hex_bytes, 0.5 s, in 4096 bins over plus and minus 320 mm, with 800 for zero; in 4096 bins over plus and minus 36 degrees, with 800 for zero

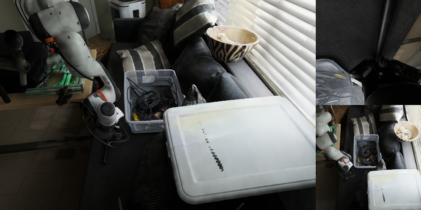R -307 924 819, -21 89 39, -98 -20 -7, 25. Camera 624, 0 66 75, 100 0 0

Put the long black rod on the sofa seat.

8007FE8048037FE7FB847
